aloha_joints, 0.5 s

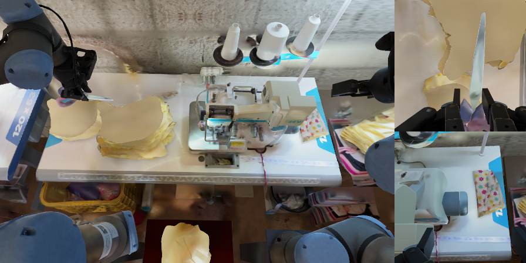R joints -72 -55 -111 -78 82 16, 374 -407 386, 46 0 -89, -1 -100 0, 87. L joints -72 -81 -105 -82 88 111, 454 348 249, 3 -3 -100, -100 7 -3, 27. Camera 12 -15 866, 45 0 -89, 2 -100 1
[-1.264, -1.419, -1.837, -1.431, 1.537, 1.932, 0.31, -1.254, -0.953, -1.944, -1.354, 1.432, 0.277, 0.99]

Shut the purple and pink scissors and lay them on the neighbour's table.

[-0.900, -1.698, -1.831, -1.169, 1.553, 1.656, 0.00, -1.254, -0.953, -1.944, -1.354, 1.432, 0.277, 1.00]
